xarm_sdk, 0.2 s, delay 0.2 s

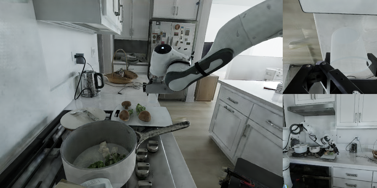R 687 -72 110, 38 -43 -82, 74 67 -1, 63. Camera 225 584 408, 61 -71 -35, -75 -66 5
arm.set_servo_cartesian([687.5, -72.0, 110.2, -179.6, 35.0, 132.5])
arm.set_gripper_position(620)

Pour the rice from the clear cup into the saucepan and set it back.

arm.set_servo_cartesian([698.7, -71.0, 72.5, -179.8, 36.8, 134.8])
arm.set_gripper_position(606)
